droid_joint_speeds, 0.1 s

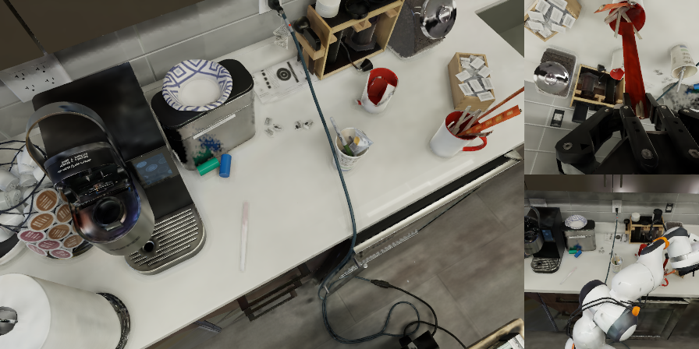R joints -15 -2 -31 -107 43 118 -91, 527 -364 348, 62 22 -75, -41 91 -7, 24. Camera 334 342 902, 39 -19 -90, -43 -90 0

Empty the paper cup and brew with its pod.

[-0.03, 0.05, -0.04, 0.03, 0.06, -0.05, -0.10, 1.00]
